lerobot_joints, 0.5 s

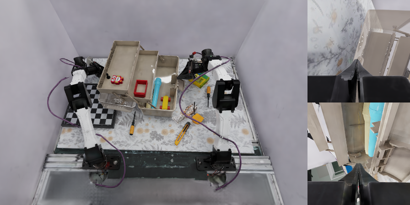R joints 2 135 118 -53 -65 22, 468 -125 150, 11 91 -41, -4 -40 -91, 0. L joints 18 155 130 -25 57 -44, 604 339 57, 61 -68 -41, 24 -33 91, 0. Camera -190 -3 947, 52 3 -86, 1 -100 -2
{"right_j1.pos": 2.3, "right_j2.pos": 135.1, "right_j3.pos": 117.9, "right_j4.pos": -52.6, "right_j5.pos": -65.0, "right_j6.pos": 22.2, "right_grip.pos": 0, "left_j1.pos": 17.8, "left_j2.pos": 154.6, "left_j3.pos": 130.3, "left_j4.pos": -24.8, "left_j5.pos": 56.6, "left_j6.pos": -44.3, "left_grip.pos": 0}

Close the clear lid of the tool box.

{"right_j1.pos": 2.5, "right_j2.pos": 135.8, "right_j3.pos": 118.5, "right_j4.pos": -53.2, "right_j5.pos": -64.6, "right_j6.pos": 21.5, "right_grip.pos": 0, "left_j1.pos": 17.7, "left_j2.pos": 155.2, "left_j3.pos": 130.9, "left_j4.pos": -26.1, "left_j5.pos": 58.0, "left_j6.pos": -44.5, "left_grip.pos": 0}
